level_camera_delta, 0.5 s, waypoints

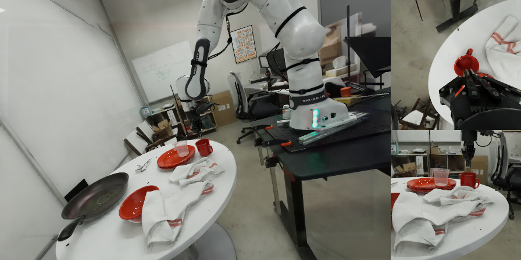R -68 304 830, 0 100 0, -50 0 -87, 7. Camera 428, -9 30 95, 95 30 0

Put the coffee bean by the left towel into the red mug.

R502514499500500500494
